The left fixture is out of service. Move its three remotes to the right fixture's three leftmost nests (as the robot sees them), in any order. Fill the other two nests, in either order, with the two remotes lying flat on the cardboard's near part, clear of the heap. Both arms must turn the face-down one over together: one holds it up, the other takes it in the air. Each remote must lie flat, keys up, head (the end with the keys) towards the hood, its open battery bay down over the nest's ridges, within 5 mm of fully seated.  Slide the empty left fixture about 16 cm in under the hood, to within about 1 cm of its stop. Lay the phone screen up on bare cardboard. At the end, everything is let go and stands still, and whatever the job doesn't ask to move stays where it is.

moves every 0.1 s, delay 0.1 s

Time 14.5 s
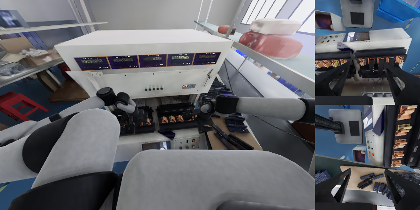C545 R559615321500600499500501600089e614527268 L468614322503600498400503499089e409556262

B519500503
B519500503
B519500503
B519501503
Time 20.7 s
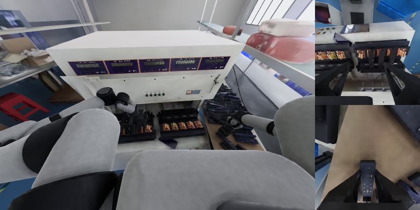C546 R624664333495600496588506548034e612555275 L468615324503600498400503499089e408557264

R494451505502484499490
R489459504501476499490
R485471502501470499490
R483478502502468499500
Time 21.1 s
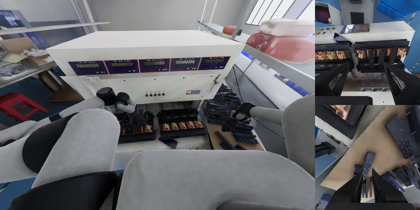C546 R620648335497600497569504572022e616542271 L468615324503600498400503499089e408557264

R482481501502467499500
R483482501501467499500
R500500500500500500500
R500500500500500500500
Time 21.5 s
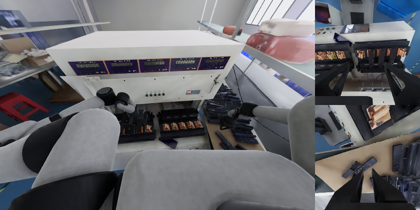C546 R614643335499600498541503591022e616536268 L468615324503600498400503499089e408557264

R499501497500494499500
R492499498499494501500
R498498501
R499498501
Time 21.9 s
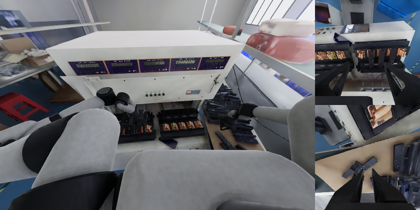C546 R614644334499600497539503592022e616536268 L468615324503600498400503499089e408557264

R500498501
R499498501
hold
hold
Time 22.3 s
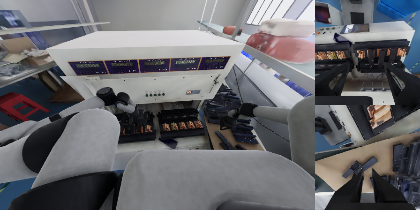C546 R614644335499600497538503592022e616536268 L468615324503600498400503499089e408557264

hold
hold
R502503500500504500534
R504505499500508500534
R508509499500517500520
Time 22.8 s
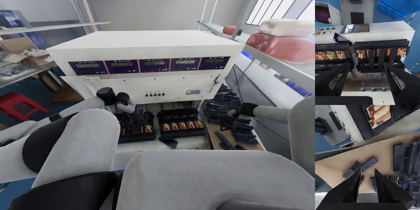C546 R615644335498600497542504590052e616537269 L468615324503600498400503499089e408557264

R510514499500522500500
R512518498499527501500
R512520497499529501500
R513520497499528500500
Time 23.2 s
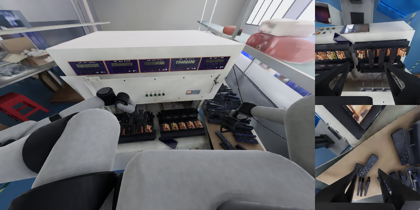C546 R619649334496600497572505569054e616542271 L468615324503600498400503499089e408557264

R511519496498526500500
R508516497498522501500
R507513497499518500500
R506510497499513499500
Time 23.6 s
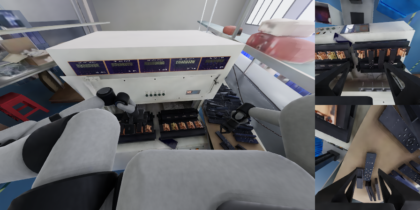C546 R623654334494600497590507543054e614548273 L468615324503600498400503499089e408557264

R504508497499509500500
R502505498500505500500
R502503498
R502502498
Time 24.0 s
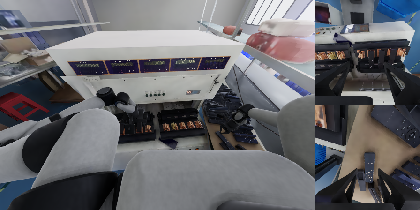C546 R624656334493600497593508536054e614551274 L468615324503600498400503499089e408557264

R502501499
R502501499
R502501499
R501501498
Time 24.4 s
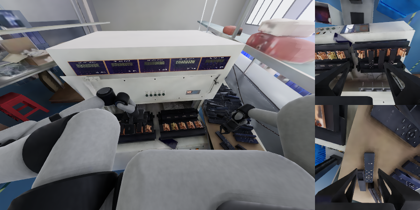C546 R624656333493600498593507536054e614551273 L468615324503600498400503499089e408557264

R501500499
hold
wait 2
R501508501
R501516501
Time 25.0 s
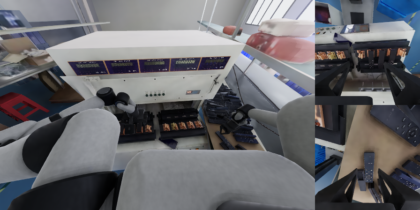C546 R624657333493600497593507535054e614552274 L468615324503600498400503499089e408557264

R498523500
R495524500
R496520501
R497516501
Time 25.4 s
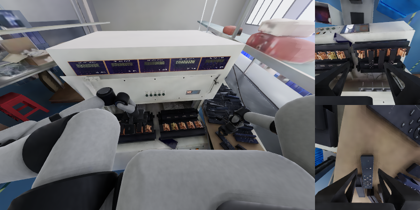C546 R625665333495600497594506534054e612557275 L468615324503600498400503499089e408557264

R497514501
R496513501
R496508501499498501468
R497503500499498501468
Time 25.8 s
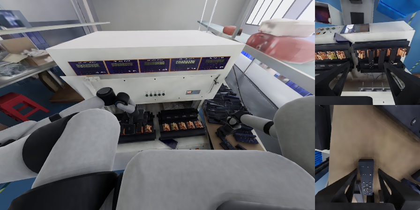C546 R625670333495600497594506535041e610561277 L468615324503600498400503499089e408557264

R498501501500499501482
R498500500500499501489
R498500501500499501489
R498500501500499501489
hold
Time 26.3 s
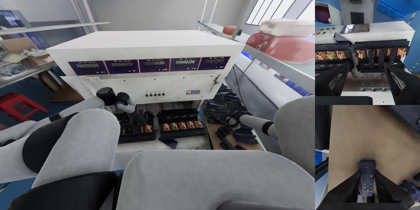C546 R625670333494600496593507535034e609561277 L468615324503600498400503499089e408557264

hold
hold
hold
R499491501
R499482501
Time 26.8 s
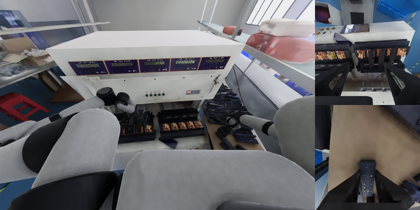C546 R624670333494600496593507536034e610560277 L468615324503600498400503499089e408557264

R498465503501498500490
R503453502501496498490
R501453502501487497490
R497458502502478497490
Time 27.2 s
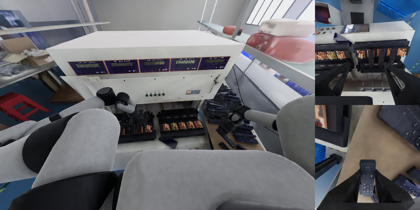C546 R621655335493600497589508545034e614551274 L468615324503600498400503499089e408557264

R490469501502472498490
R489477501502470498490
R489481501502469498490
R488482500502469498490
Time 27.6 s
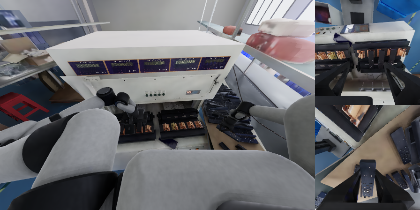C546 R616647335495600497566505575034e616541271 L468615324503600498400503499089e408557264

R488483501502469497490
R488484502502469498490
R487486504502468499490
R488487504502469498490
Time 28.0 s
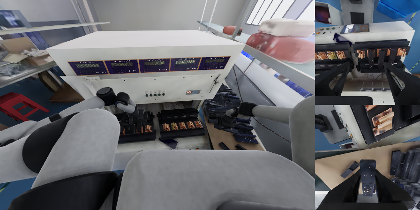C546 R609642336498600498524502597034e616535268 L468615324503600498400503499089e408557264

R488490504501469498490
R486492505501469499490
R487494508501469499490
R487495509501469499490
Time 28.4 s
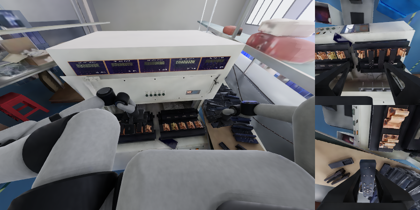C546 R602638338500600499472501596034e616534268 L468615324503600498400503499089e408557264

R487498512501469499490
R486498514501470500490
R486500515501470500490
R485501515501469500490
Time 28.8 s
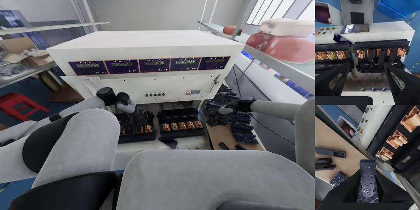C546 R597638341501600499436501577034e615536271 L468615324503600498400503499089e408557264

R484502516501469500490
R481502517502469501490
R480502518502469502490
R480502517501469502490
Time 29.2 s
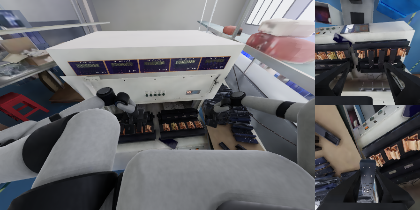C546 R592639346503600499408503540034e611543279 L468615324503600498400503499089e408557264

R483507516502473502490
R484511515502476502490
R489520510502480502490
R492527506502484502490
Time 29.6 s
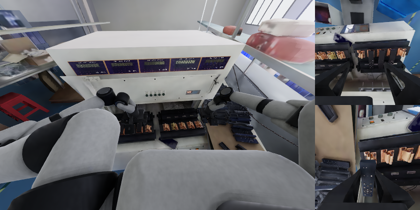C546 R587642353503600503400503501034e606550286 L468615324503600498400503499089e408557264

R494524501500492502490
R495519499499498502490
R496508501
R498501503
